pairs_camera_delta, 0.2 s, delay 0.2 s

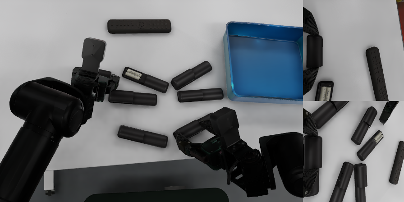R 105 77 878, -42 -29 86, 86 -43 27, 65. L -151 -80 928, 0 -32 95, 97 21 7, 65. Camera 872, 14 -32 -94

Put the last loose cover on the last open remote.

R: position x=-2 y=+5 z=+12 rotation rx=-0.2 ry=+0.0 rz=-0.1 grip=-5 | L: position x=+70 y=-11 z=-31 rotation rx=+0.1 ry=+1.6 rz=+5.3 grip=-5
